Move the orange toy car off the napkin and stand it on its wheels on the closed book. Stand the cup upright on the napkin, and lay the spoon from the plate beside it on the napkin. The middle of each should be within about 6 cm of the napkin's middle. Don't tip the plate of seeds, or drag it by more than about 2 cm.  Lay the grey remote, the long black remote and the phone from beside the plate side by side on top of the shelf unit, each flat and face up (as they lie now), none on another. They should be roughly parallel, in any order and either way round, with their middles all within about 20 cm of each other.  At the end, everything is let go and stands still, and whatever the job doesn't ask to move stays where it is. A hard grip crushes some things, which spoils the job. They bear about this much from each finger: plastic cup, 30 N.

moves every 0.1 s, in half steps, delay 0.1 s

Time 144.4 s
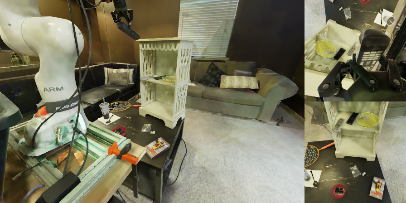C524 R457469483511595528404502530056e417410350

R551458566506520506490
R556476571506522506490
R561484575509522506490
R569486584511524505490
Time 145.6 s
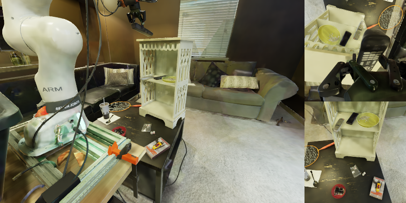C524 R478468511516592535410498544056e426413374

R569482578516522498490
R572484581516522498490
R576484585516524498490
R584482592517524497490
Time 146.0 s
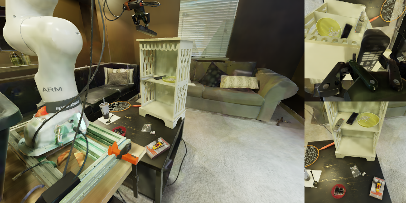C524 R485469520518590539413496549056e429417383

R574482579516522498490
R575492581515522495490
R574500579517522497490
R572502578515522495490
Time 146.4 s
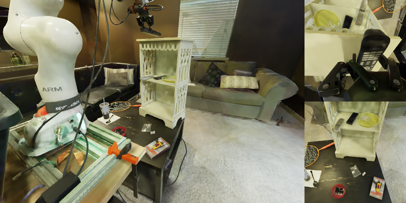C524 R493471529521589542416494554056e433421391

R566500567515520495490
R552506550513518496490
R539508535513516496490
R530508521510514496490
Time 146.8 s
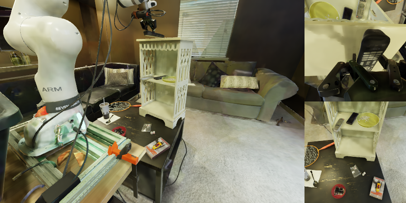C524 R498476536523587544418493557056e435425397

R526504514508512497490
R523502508508512497490
R520500505508512497490
R520502502508512497490
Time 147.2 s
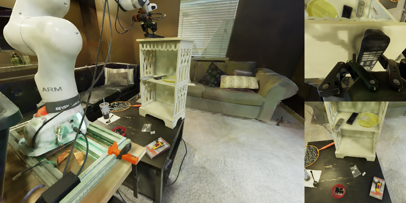C524 R499479538524586544419493558056e436426398

R518504501506510497490
R517506500506510497490
R518506498504510499490
R517506497504510499490
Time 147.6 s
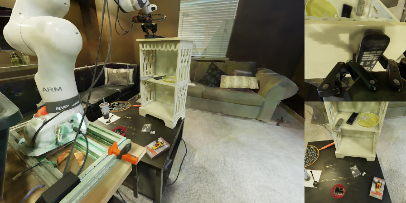C524 R499480538525586545419493558056e436426398

R517506497504510499490
R517506497504510499490
R515506495504510499490
R515506495503510500490
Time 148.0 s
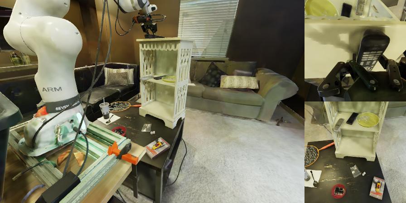C524 R499480539525585546419493558056e436426398

R517506494503510500490
R514506494501510499490
R511504494501508499490
R507504493
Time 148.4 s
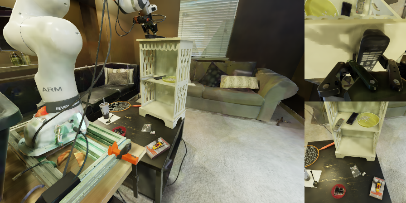C524 R501480539527584547421492560056e436426398

R504504493
R504504493
R503504494
R503504494
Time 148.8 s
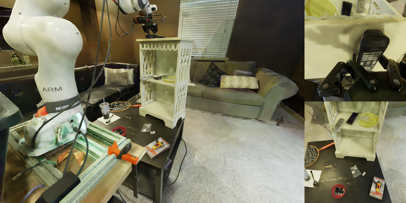C524 R501480539527584547422491561056e436426398

R500504494
R500504494
R499504496
R499504496
R499504496
R499504499
R499504499
R499504499
R499504499
R499504499
R499504499497498500517
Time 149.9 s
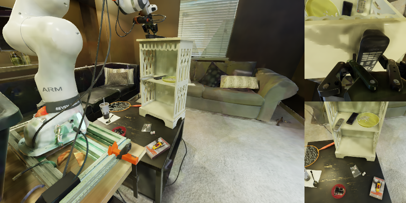C524 R501480538528584547422492562056e435426398

R499504499497498500517
R499504499497498500517
R497496503500498500511
R494480509
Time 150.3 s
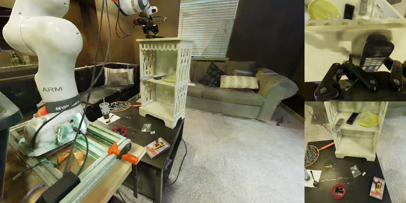C524 R502483537528585544422493562073e436426398

R493478510
R494478509
R494480509
R497488506
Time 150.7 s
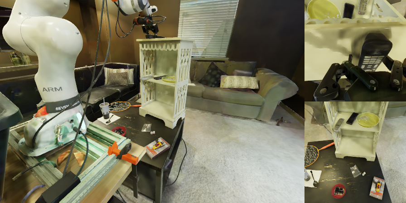C524 R502481538528584546422493562073e435426398

R497494503
hold
hold
hold
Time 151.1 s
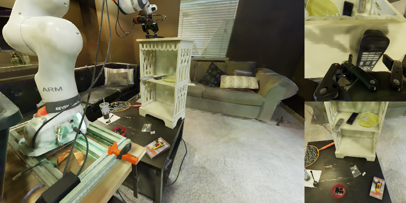C524 R501480538528584546421493561073e435426398

hold
hold
hold
hold
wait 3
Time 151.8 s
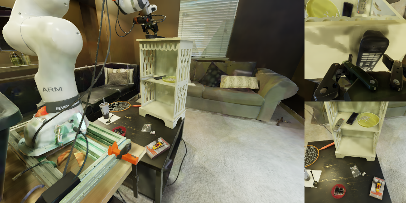C524 R501480538527584546421492561073e435425397

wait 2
R493480490
R484460479
R460438453499490499489
R435422429497480497489
R419442414497468494492
R413468405497462494500
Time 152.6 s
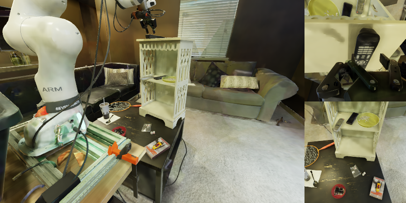C524 R495470534525584548416494555061e433422391

R431496416496468496500
R436518419497466494500
R438532423498462493500
R451530439501470493500
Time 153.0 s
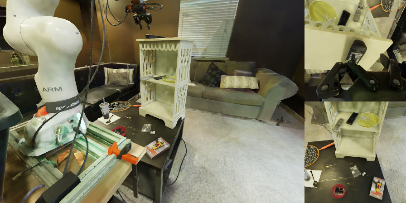C524 R484468524517586549407496538062e429416380

R461550451503476494500
R467570462506482494500
R470588471504482496500
R481572476504488496500
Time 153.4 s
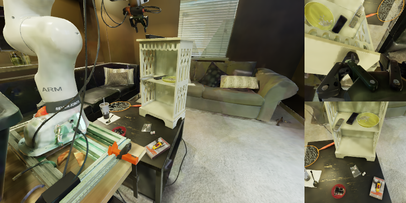C524 R478476519511586550403498526062e426414375

R488574483504492496500
R493576490506496497500
R494588494506498497500
R497574497506500497500
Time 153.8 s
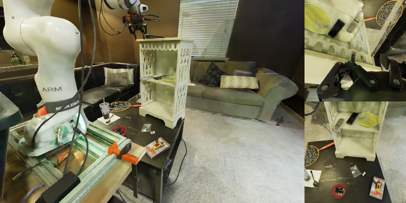C524 R475488517509586550402498521062e426414375

R497580503506500497500
R499584507506498497500
R497594509506498497500
R499578507506498497500
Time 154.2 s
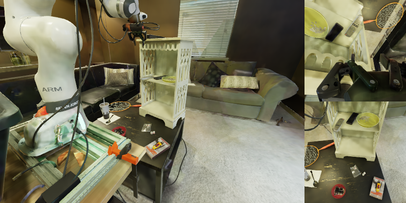C524 R474499517509586550402498520062e427415378

R500582508506500497500
R499584507506498497500
R499594507506498497500
R500578506506500497500
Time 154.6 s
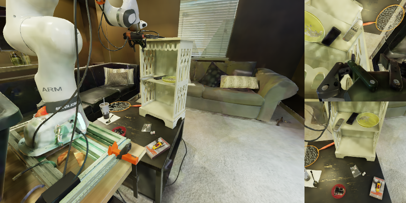C524 R473511518507586551402498518062e428417382

R503580506504500496500
R503582506504500496500
R502592507504498496500
R503576506504500496500
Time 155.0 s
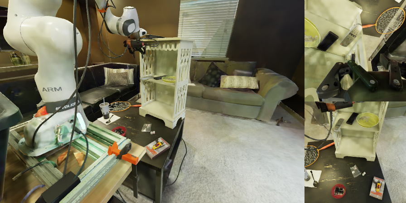C524 R471523519506586551401498516062e430419388

R506582506507502496500
R506584506507502496500
R506590506508504494500
R507570504506504494500
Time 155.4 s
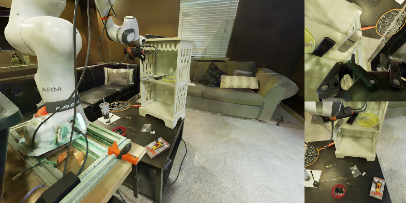C524 R471535520506586551401497516062e432423394

R510562507511514491500
R513552510518526487500
R513544510524536487500
R509542508524540487500
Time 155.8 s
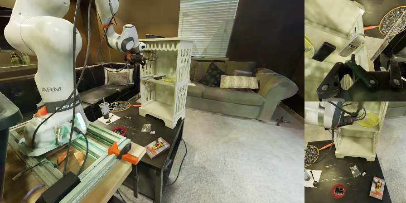C524 R472544521513582555403500524062e432427400

R506534508524540487500
R511526508524540487500
R516518507524538487500
R519512507524536487500
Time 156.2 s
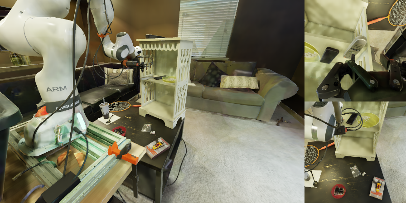C524 R472549523527576559409501541062e424432408

R521508507522532485500
R523504511521530487500
R521500512521530487500
R523498514521528487500
